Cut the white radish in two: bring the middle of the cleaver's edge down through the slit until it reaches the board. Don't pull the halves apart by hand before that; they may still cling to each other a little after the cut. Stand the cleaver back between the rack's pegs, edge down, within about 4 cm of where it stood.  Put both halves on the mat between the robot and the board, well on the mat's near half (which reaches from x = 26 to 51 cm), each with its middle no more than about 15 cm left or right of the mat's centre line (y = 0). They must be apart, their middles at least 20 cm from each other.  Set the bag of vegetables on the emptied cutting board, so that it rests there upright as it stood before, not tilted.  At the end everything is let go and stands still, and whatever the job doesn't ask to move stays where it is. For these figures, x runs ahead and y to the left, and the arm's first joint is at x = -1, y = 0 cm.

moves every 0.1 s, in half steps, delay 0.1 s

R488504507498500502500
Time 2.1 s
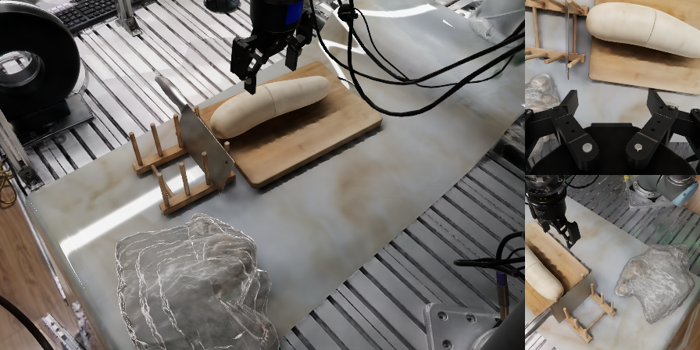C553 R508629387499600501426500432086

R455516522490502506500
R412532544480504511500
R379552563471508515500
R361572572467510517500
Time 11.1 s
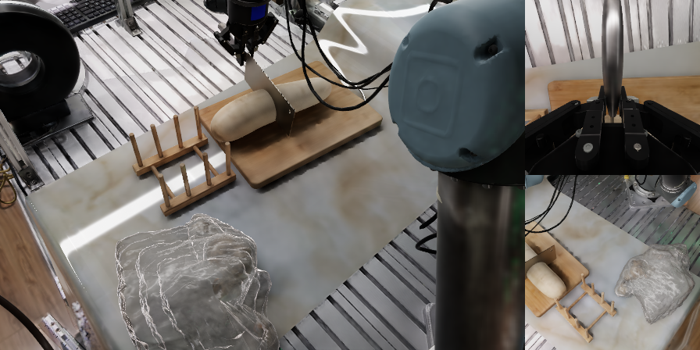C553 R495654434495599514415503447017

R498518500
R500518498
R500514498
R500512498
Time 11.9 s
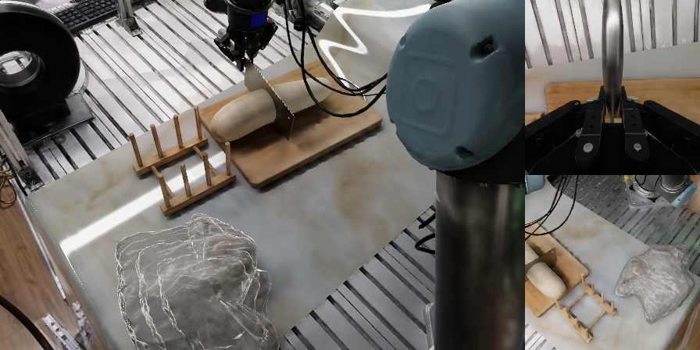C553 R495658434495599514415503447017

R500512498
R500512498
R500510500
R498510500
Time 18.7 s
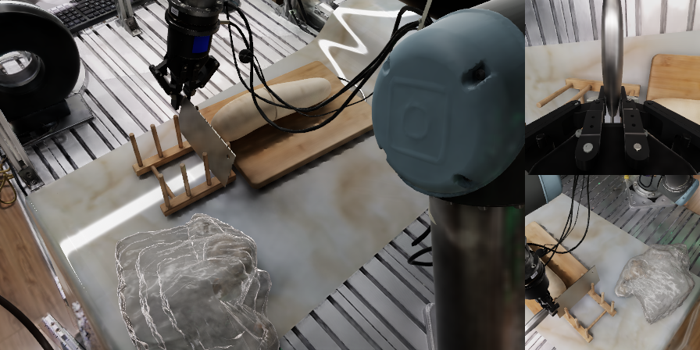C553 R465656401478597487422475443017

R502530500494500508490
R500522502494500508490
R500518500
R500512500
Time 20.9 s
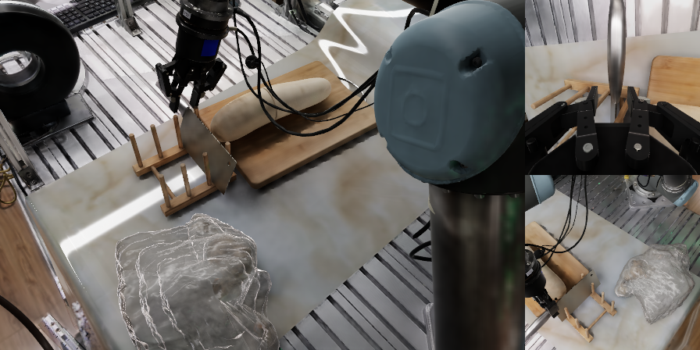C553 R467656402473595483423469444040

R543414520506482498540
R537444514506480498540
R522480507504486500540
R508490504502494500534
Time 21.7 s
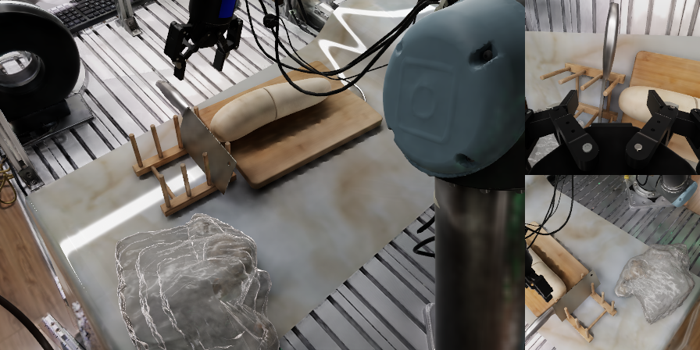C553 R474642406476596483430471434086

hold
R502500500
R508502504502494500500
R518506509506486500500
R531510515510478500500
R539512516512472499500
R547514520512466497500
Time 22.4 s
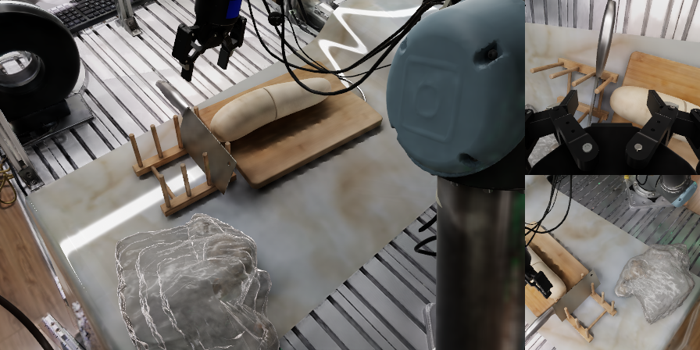C553 R478644408478596485437474427086

R553516522514460497500
R561518523516456497500
R565518523516452497500
R569518525516448495500
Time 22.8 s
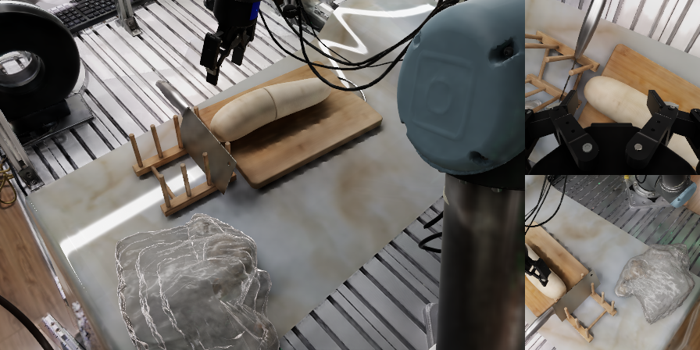C553 R487647412483598489458482411086

R569518525516446493500
R571518523514446493500
R571516521514448493500
R573516521512448493500
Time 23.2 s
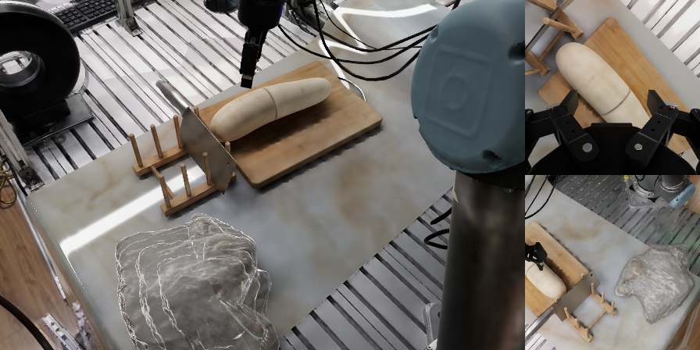C553 R502650417490599494494493400086

R571514517510450492500
R567514515508452492500
R561512513508456492500
R555510512506460494500
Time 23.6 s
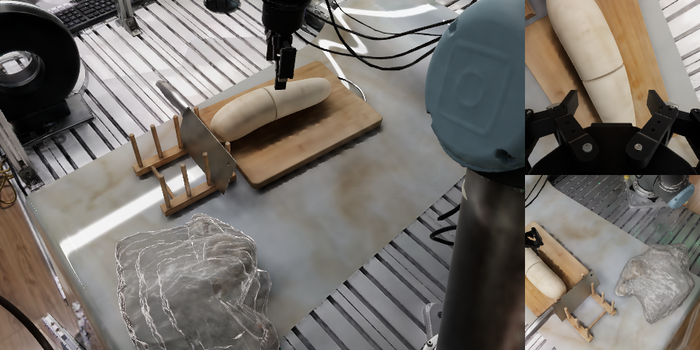C553 R513653419495600497522498402086

R546508510504464494500
R538506506502472494500
R528506505502480496500
R518504503502488498500
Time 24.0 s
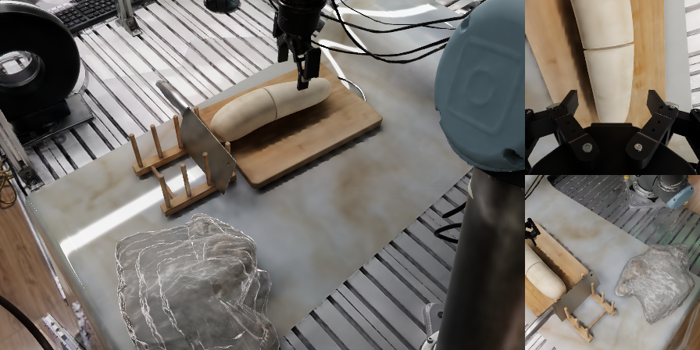C553 R520654421499600499542499409086

R510502502502494500500
R504500500
hold
hold
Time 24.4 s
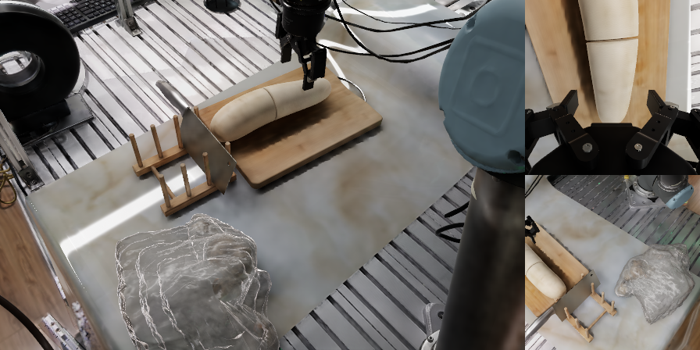C553 R522654421500600500546500411086

hold
R502512500
R500524502
R500532502
R500534502498498498500
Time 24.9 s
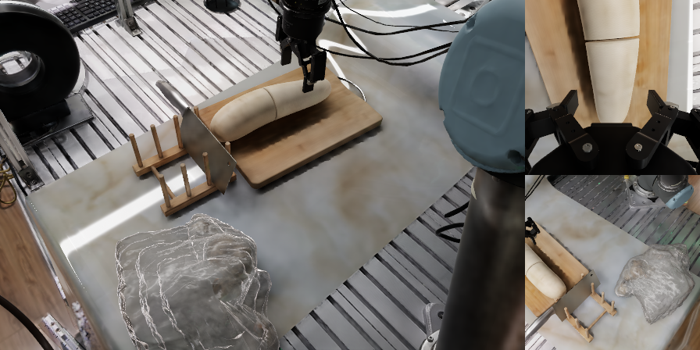C553 R522656421500600500546500411086

R500536500
R500536502
R498536500
R498536500
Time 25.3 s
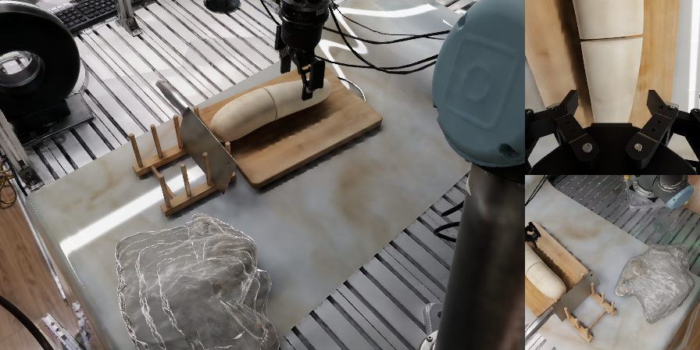C553 R522662422500600500546500411086

R498532498
R498530498
R498532498
R498534500
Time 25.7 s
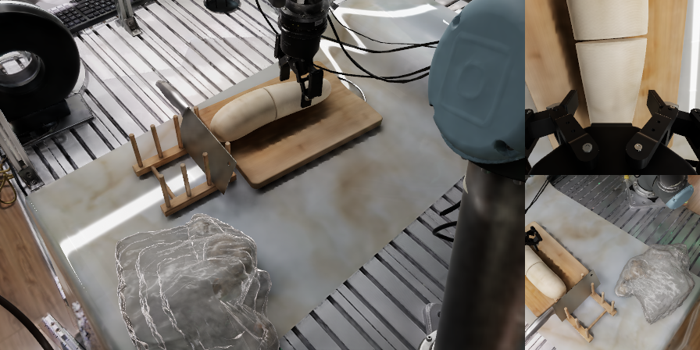C553 R522667422500600500546500411086

R498526498
R500516498
R500506498500500500460
R498500500500500500460
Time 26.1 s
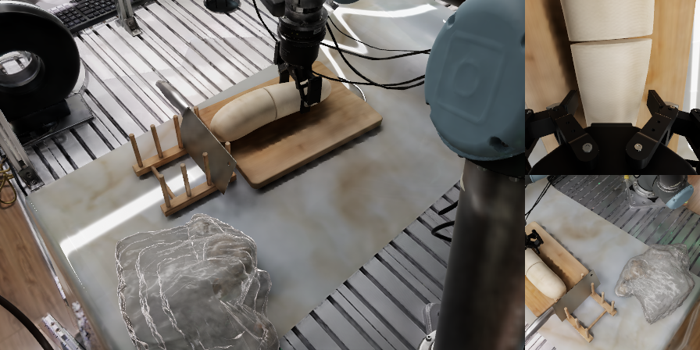C553 R522671422500600500546499411086

R498496500500500500460
R498492500500500500460
R498490500500500500460
R498488500500500500460
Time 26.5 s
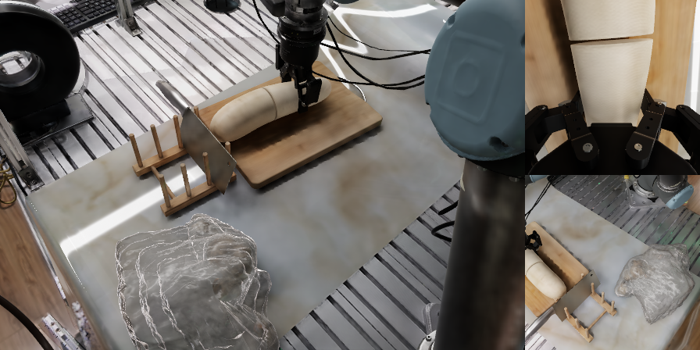C553 R522671422501600499546499411069

R504472502502500500460
R510456504
R527434483
R542426462
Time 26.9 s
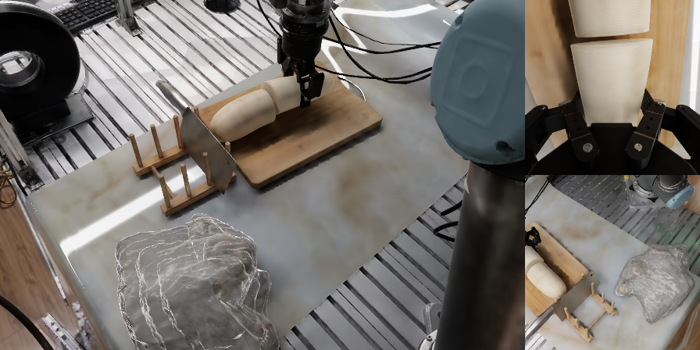C553 R524665421501600500546499411069

R542436454
R532454463
R515478479
R508490492
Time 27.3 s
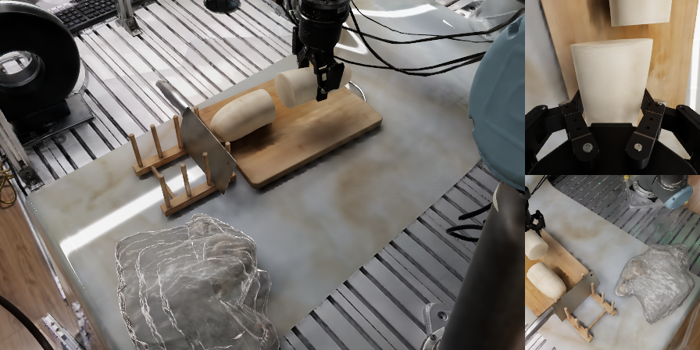C553 R530655414501600500546500411069

hold
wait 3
R508504492
R527512469
R551524440
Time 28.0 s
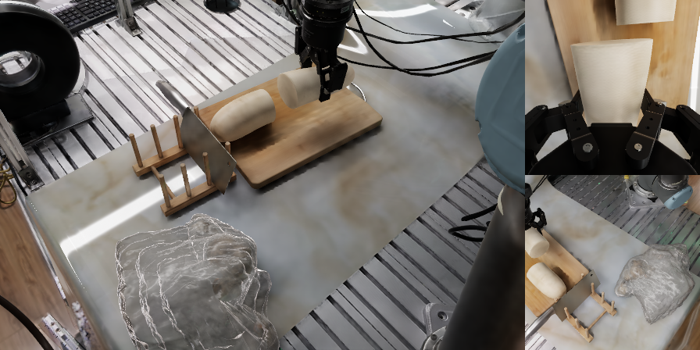C553 R532655413501600500546500411069

R570534413
R580544395
R579552385
R571556387
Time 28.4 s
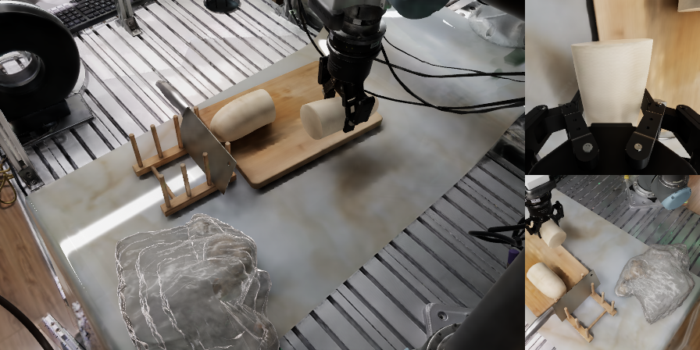C553 R544662397501600500546500411069

R556550406
R535534438
R515514473
R502502496
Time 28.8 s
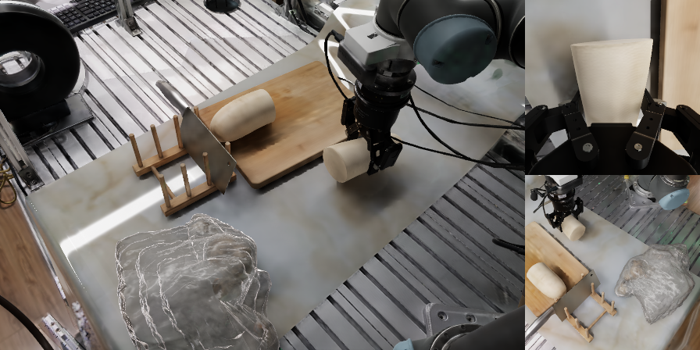C553 R554670381501600500546500411069

hold
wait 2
R500508502
R500516502
R500522500
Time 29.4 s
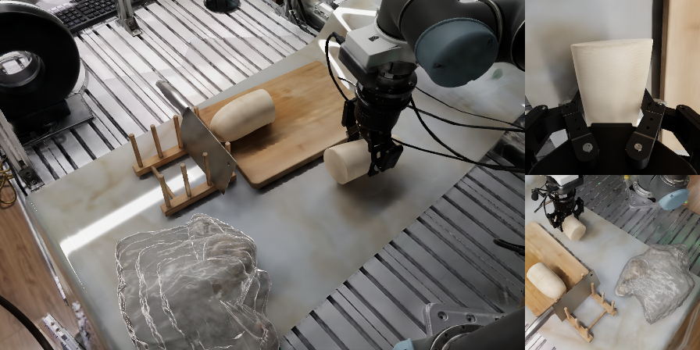C553 R554671381501600500546500411069

R500522498
R500516498
R500514498
R500506498
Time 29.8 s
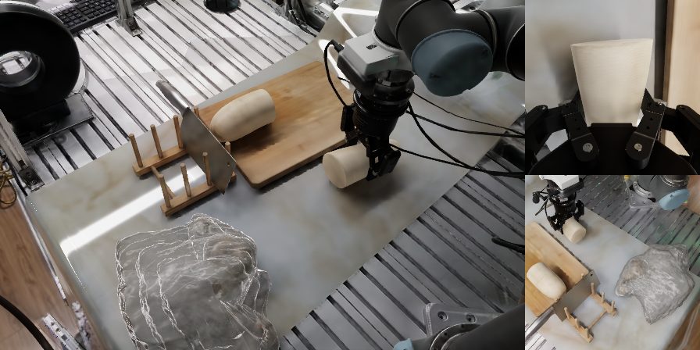C553 R554674381500600500546500411069

R500504498
R500502498498500500517
R500502500498500500517
R500502500500500500517
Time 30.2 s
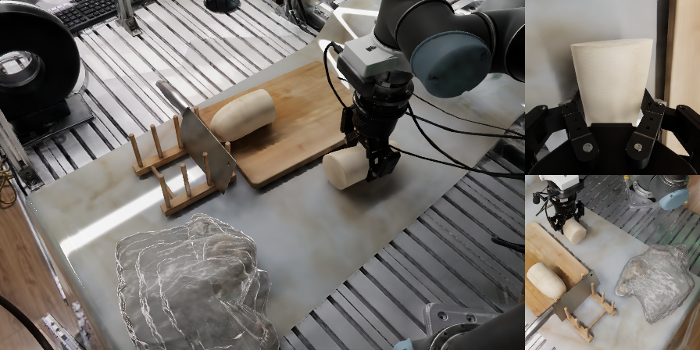C553 R554675381501600500546500411070

R500500500500500502514
hold
hold
hold
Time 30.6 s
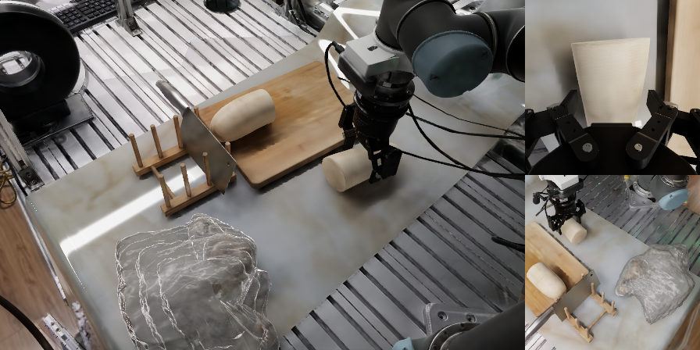C553 R554675381500600500546500411085

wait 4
R500482500
R500464500
R498430502
R496410502500498500500
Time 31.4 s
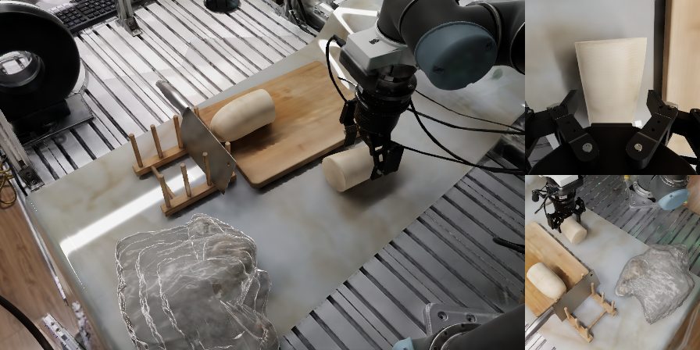C553 R554671381500600499546500411085

R478404509500486500500
R463412514500476500500
R459440516500474500500
R469464513500480500500
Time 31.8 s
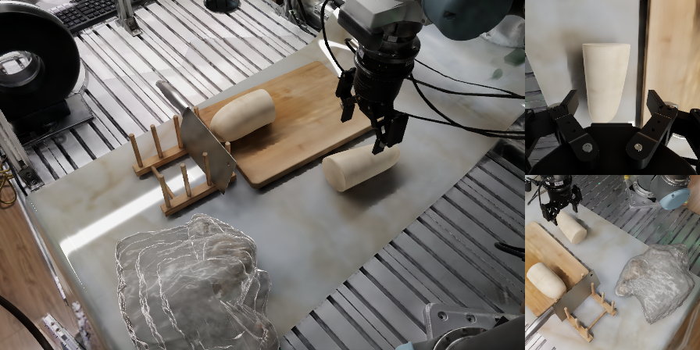C553 R548652383500600500556500417085

R484488507500490500500
R494496502
hold
hold
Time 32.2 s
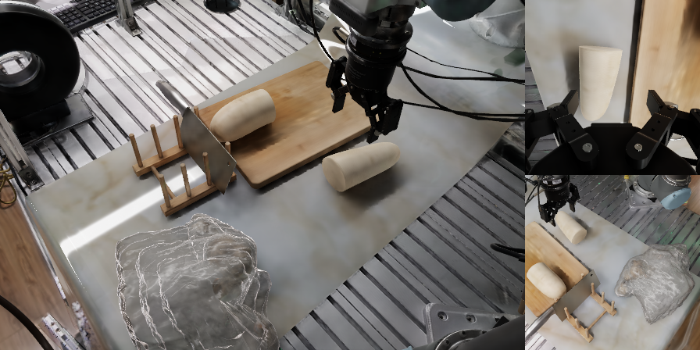C553 R546651384500600500560500420085

R481498513
R430492547
R359490584
R300502601
R272520590
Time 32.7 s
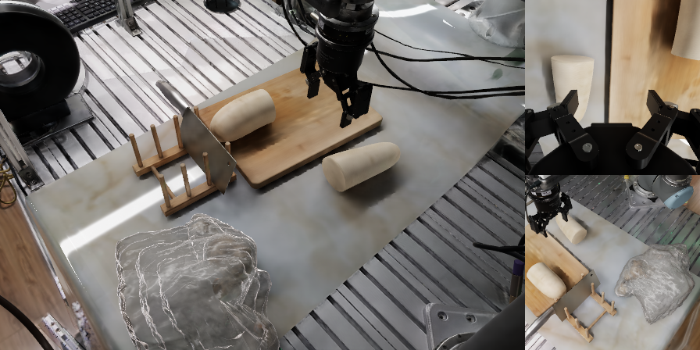C553 R530649394500600500560500420085

R285532565
R347530535
R428518511
R484506501
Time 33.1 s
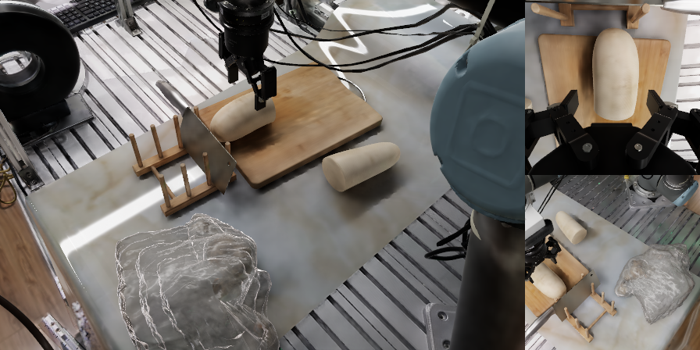C553 R496654405500600500560500420085

hold
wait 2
R500514500
R500526500
R500528500
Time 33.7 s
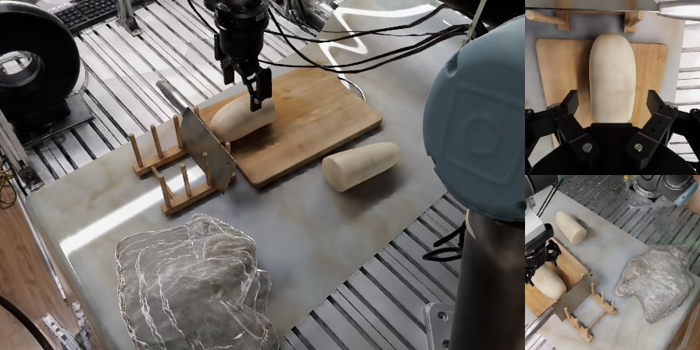C553 R495655405500600500560500420085

R500528500
R500530500
R500536502
R502526500
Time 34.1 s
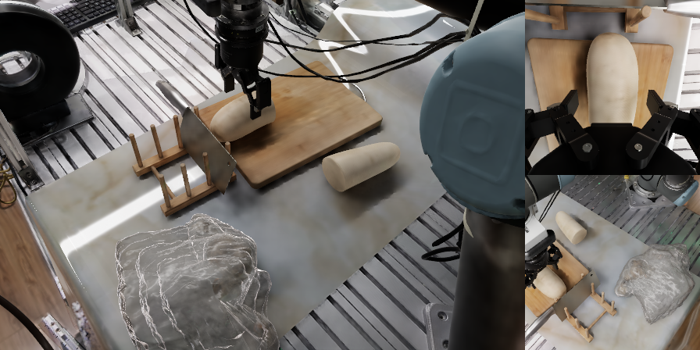C553 R495660405500600500560500420085

R502526500
R502528500
R500534502
R500526502
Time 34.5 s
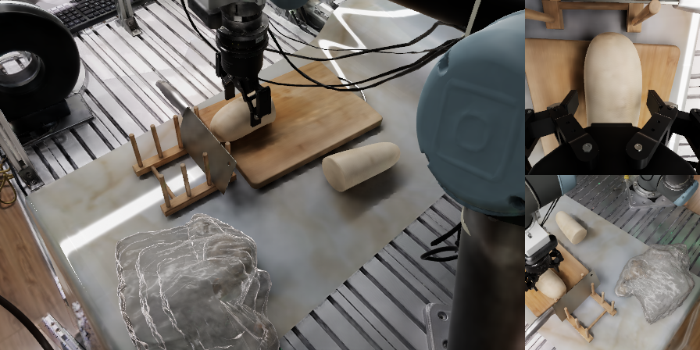C553 R495665405500600500560500420085

R500526502
R502528502
R502524500
R502514500
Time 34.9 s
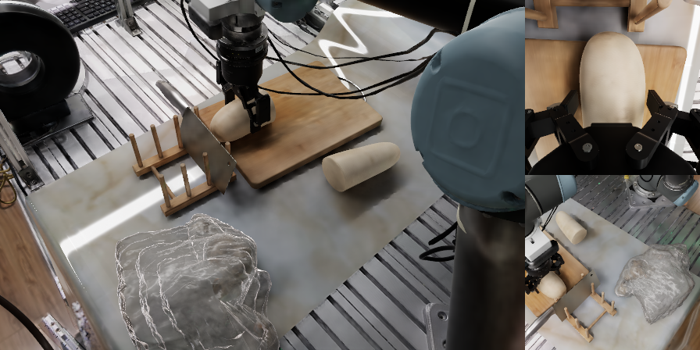C553 R495670405500600500560500420085

R500508500
R500504502500500498460
R500500502500500498460
R500494502500498500460
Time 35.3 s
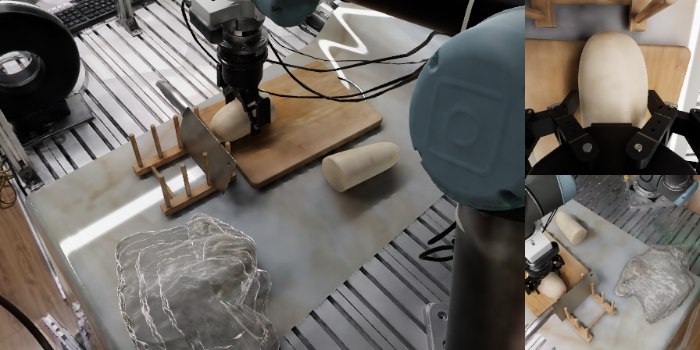C553 R496671405500600500560500420080

R498492500500500500460
R498490500500500500460
R500488502502500500460
R502472500
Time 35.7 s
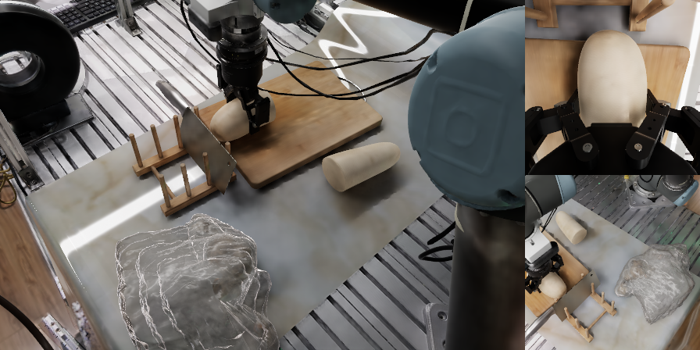C553 R496670405501600499560499420075

R506452500502502500490
R533428487500510500490
R559418477500516500490
R583414466500520502490
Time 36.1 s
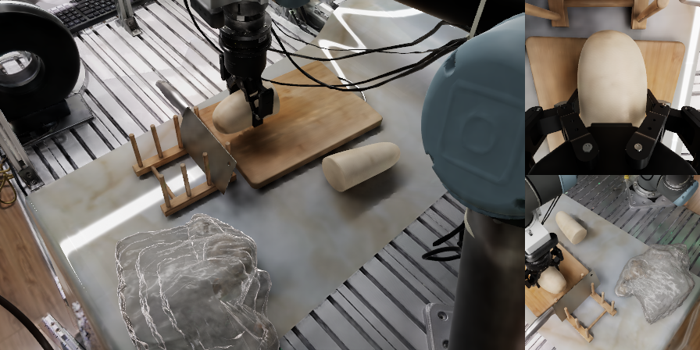C553 R499662403501600499557499418075

R586420462502522500490
R590422460502522500490
R588424462502522500490
R573438471500518500490
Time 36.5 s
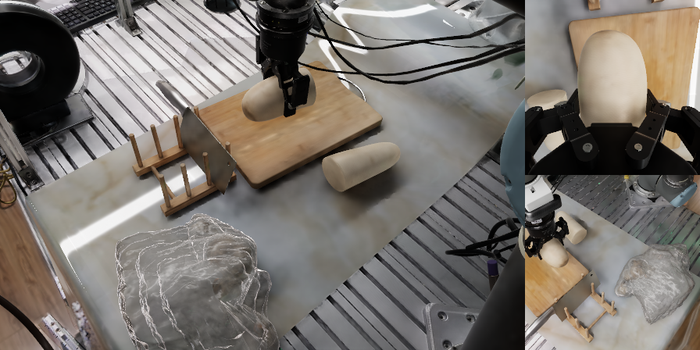C553 R517645395501600500545499410075

R553452478500514500490
R528476489500506500490
R512486497
hold
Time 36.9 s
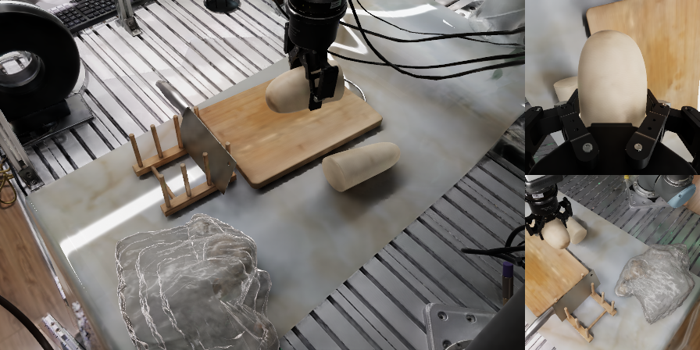C553 R524640392501600499539499408075

hold
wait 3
R498500496500504500490
R497506482500508500490
R492518460500516500490
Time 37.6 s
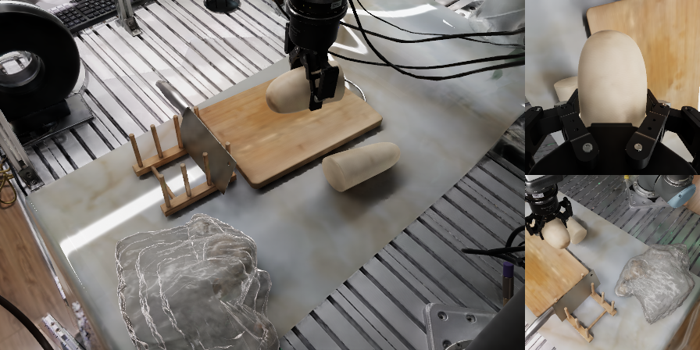C553 R524640392500600500538499407075

R489530436500524500490
R489538418500532500490
R490544404500538500490
R493552392500542500490
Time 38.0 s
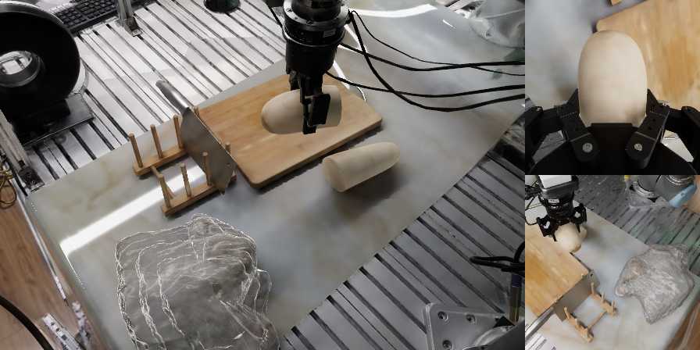C553 R522645381500600500522500402075

R497558386500544500490
R503562382500546500490
R505564384500546500490
R509564388500544500490
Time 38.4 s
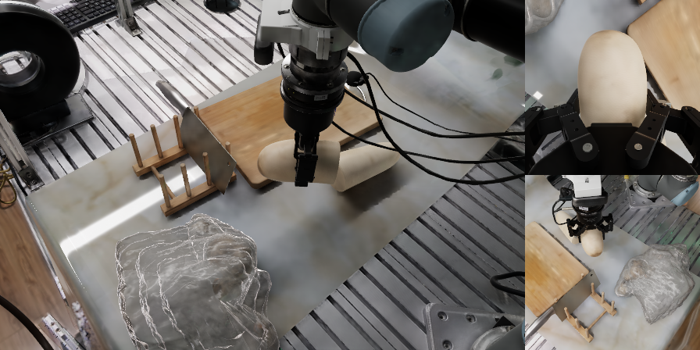C553 R522655360500600500494500400075

R514562395500540500490
R516556407500536500490
R515550421500530500490
R512538441500524500490
